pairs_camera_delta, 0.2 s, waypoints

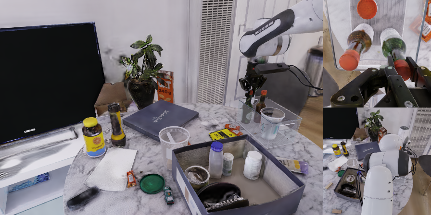R 427 -64 1056, 2 86 51, -97 15 -21, 25. Camera 596, -3 -89 -45

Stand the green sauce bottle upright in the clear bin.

position x=+0 y=+0 z=+5 rotation rx=+0.0 ry=-0.6 rz=+0.4 grip=-7
